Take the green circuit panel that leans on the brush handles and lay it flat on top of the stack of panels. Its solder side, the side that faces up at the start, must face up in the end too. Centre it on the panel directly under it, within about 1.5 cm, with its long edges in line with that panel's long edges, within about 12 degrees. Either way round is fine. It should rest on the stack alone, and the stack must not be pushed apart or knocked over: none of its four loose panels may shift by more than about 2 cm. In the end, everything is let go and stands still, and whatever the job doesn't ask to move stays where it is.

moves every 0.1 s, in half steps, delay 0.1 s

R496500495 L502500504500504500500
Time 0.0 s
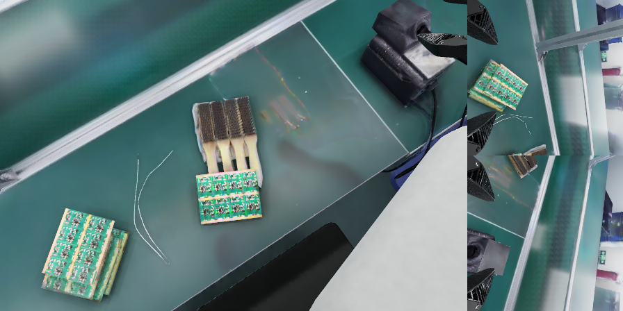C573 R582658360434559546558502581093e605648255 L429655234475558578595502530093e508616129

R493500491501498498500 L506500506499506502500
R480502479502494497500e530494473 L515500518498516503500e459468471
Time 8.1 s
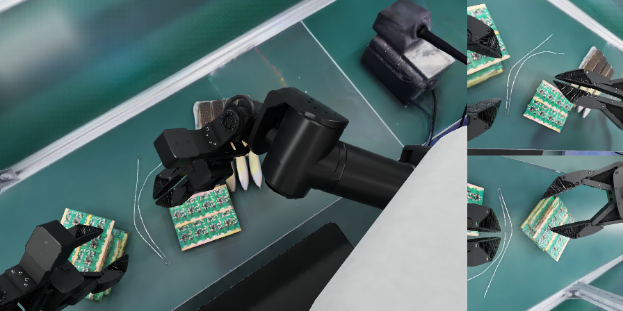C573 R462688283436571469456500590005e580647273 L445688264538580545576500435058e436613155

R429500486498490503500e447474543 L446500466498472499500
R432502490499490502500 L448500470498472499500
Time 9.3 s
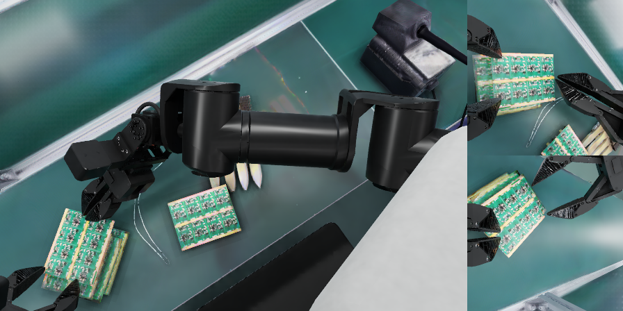C573 R431692277438567460446500584005e554631289 L423692252519581556594501467058e446614143

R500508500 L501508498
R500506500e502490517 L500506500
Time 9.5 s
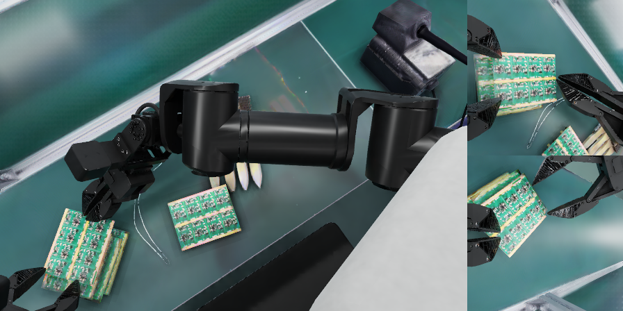C573 R431692277438567460446500584005e554631289 L423693252519581556595500468058e446615143

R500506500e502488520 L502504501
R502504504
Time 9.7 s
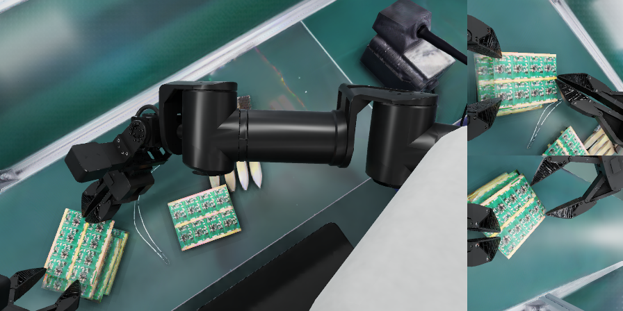C573 R431693276438567459446501584005e553630290 L423694252519581556595500468058e446615144

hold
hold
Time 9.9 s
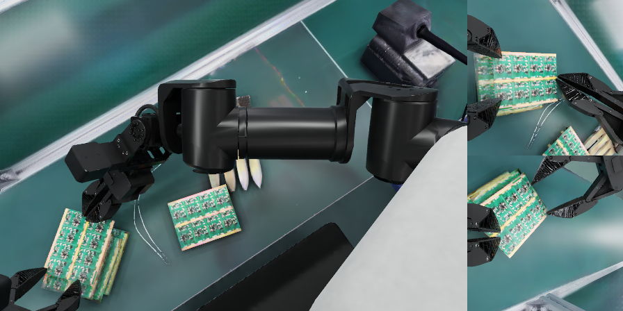C573 R431693277438567460446500584005e553629291 L423694252519581556595500468058e446615144

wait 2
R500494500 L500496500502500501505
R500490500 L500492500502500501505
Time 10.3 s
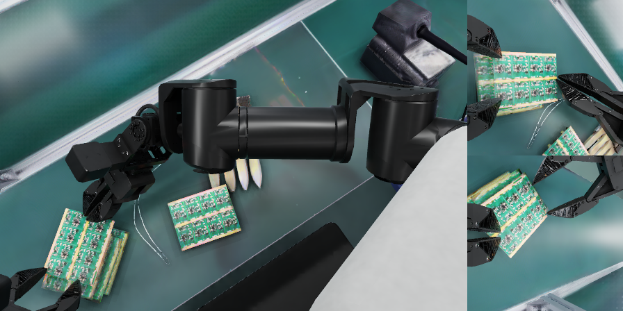C573 R431693277438567460446500584005e553629291 L423694252519581556595500468059e446615143

R506480501 L503482502
R512470503 L505472503
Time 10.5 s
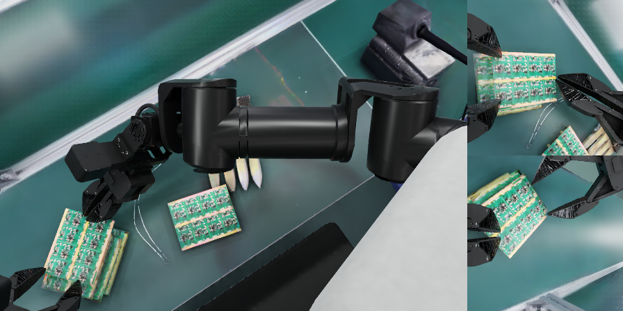C573 R431692277438567460446500584005e554629292 L423693252518581556595501468062e446615143

R531462507e540494535 L518464508498504499500
R547460507500502500500e555496541 L530460513498508499500
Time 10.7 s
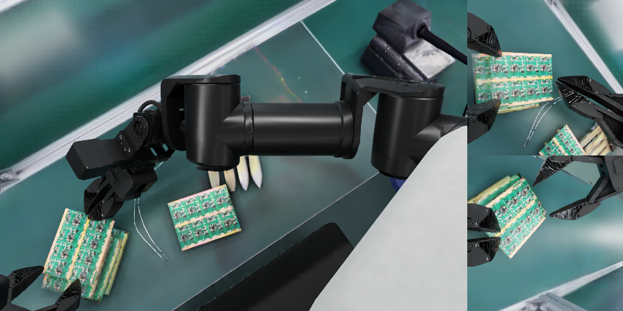C573 R433689277438567459446501584005e557629294 L424690252519581556595500468062e446614143

R575468514505508496500 L544462524499522502500
R591470507503510495500 L554470527498530503500
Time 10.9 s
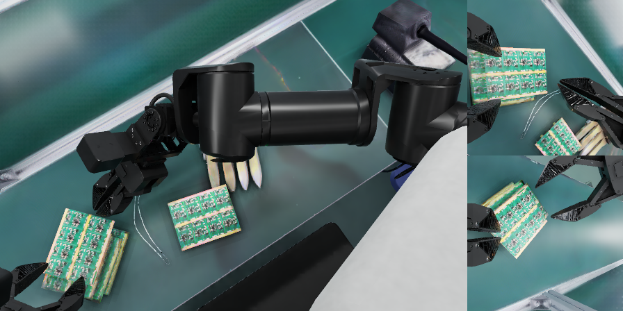C573 R439686279438568461448501585005e563629298 L428686254521581555593500464062e444613144

R607480507502514492500 L565482531497540505500
R614486511504518489500 L571488533495546504500
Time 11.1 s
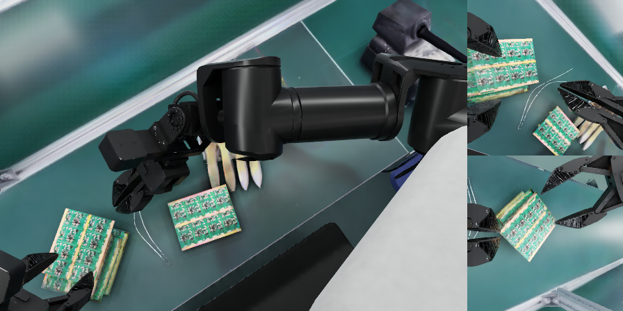C573 R450684280439571465452501588005e572630300 L433684257526582552589501453062e440611146

R621494511504520489500 L576498533495552504500
R625498513504520489500 L575506535495554504500
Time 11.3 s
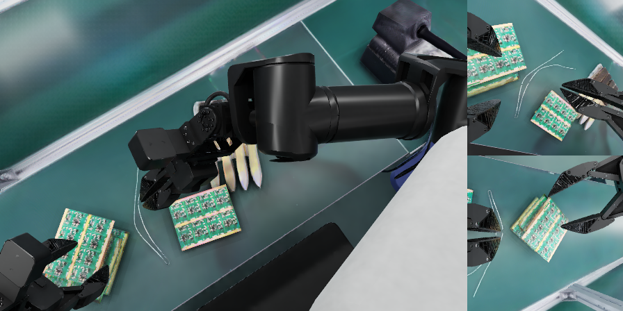C573 R462683282440575471458501591005e581631301 L441682261533583545579502439063e435608151

R625510513505522487500 L574516532494554506500
R620514513505522487500e588520461 L573520534495552504500
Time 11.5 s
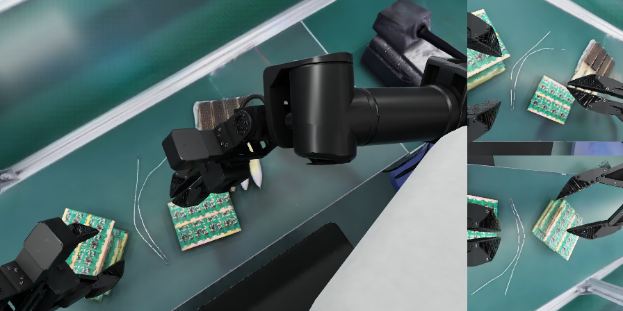C573 R475684284442578478466501594005e591633299 L448683264540584537566502425063e431609158

R612524508502518489500e585516457 L571526533496546502500
R602530509502518489500 L564532533496542502500
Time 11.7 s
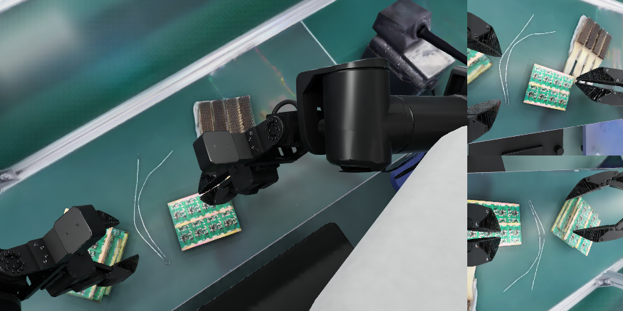C573 R487685285444581483472501596005e599635296 L455686267544586528551502414063e430613166

R584536510503514490500 L552538526497532501500
R564536505503510495500 L542540520498522499500
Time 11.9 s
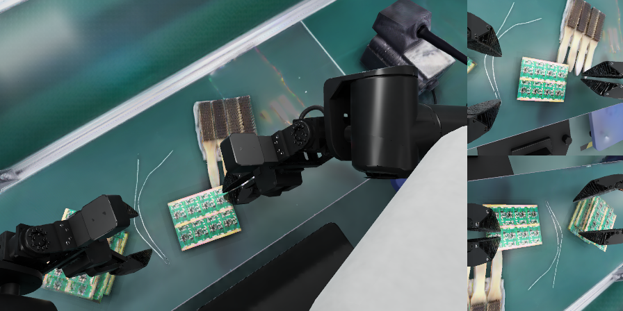C573 R497689286446583487478501598005e607635292 L461689270546586521538502408063e431618172

R542536504501506498500 L525538508497510501500
R526534499 L516534505
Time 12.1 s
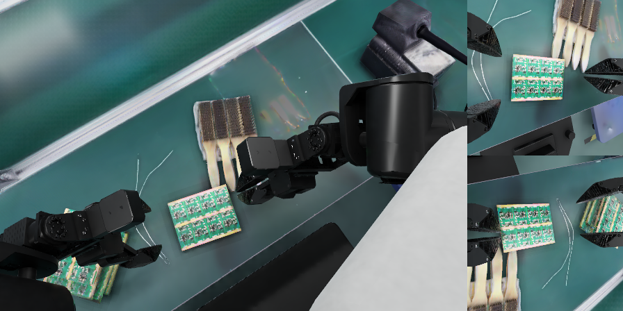C573 R502692287447584490481500598005e612635290 L464693272547586517532501405063e432621176

R514524504 L506524501
R508516502 L503514499
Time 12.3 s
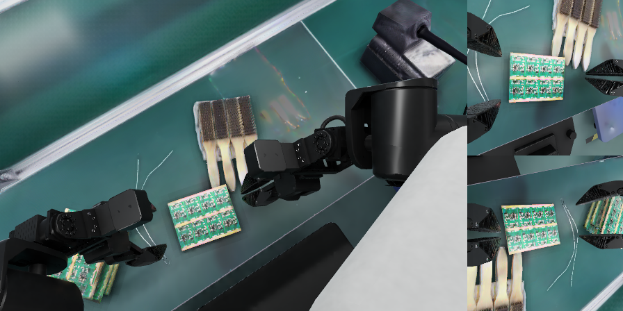C573 R504695287446584490481500598005e615634289 L466696273547587517532501405063e433622177

R503508499 L500506500
R503506499
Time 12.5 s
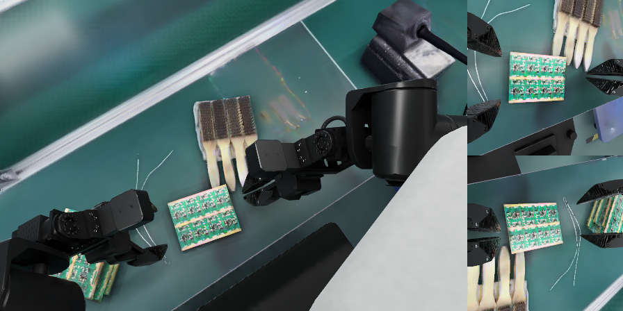C573 R504696287446584490482500598005e616634288 L466697273547587517532501405063e433623178

hold
hold
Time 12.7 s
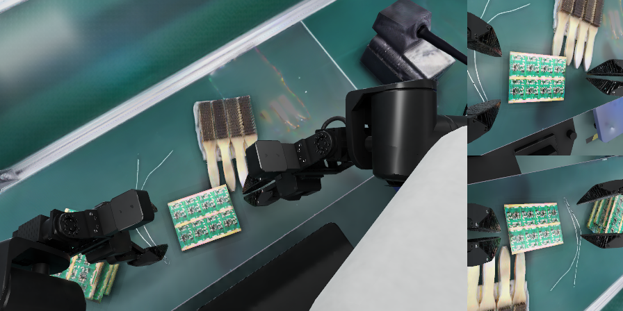C573 R504696287447584490482500598005e616634288 L466697273547587517532501405063e433623178

hold
R501506498 L500504500
R501510498 L500508500
R499522497504500498500 L504520500503502499500
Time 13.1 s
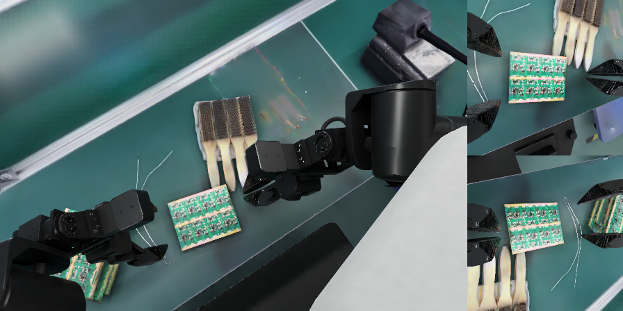C573 R504697287447584490482500598005e616634288 L466698273547587517532501405063e433623178

R498532496508500498500 L506532501507502500500
R493536489509500501500 L510542499507500500500
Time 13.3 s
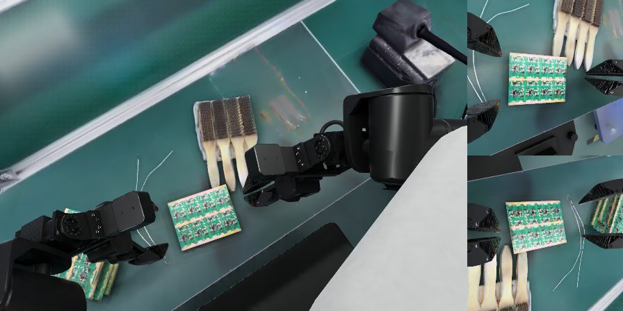C573 R504699288447585492482498598005e616634288 L466700274547586518531503405063e434624178

R490540489509500501500 L511544497506498501500
R492542486 L513540498
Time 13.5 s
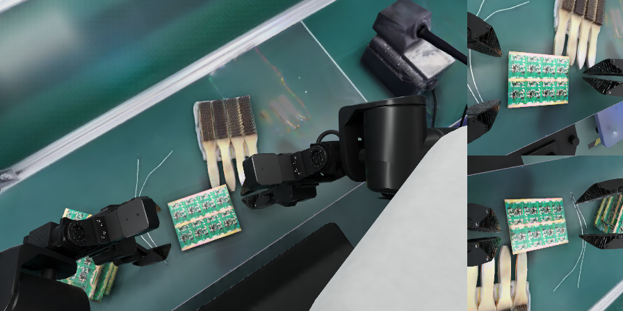C573 R503703287447584496482494598005e615635287 L467704274547586521531506405063e435625177

R492538490 L514538496
R496526495 L509526501
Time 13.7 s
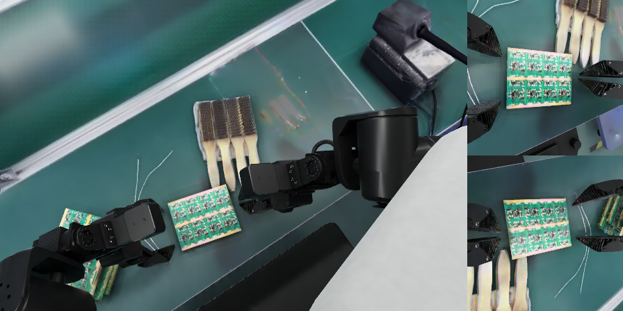C573 R502707286447585496482493598005e614636286 L468708274546586522532507405063e436626177

R499516497 L504518498
R495508497 L504508500
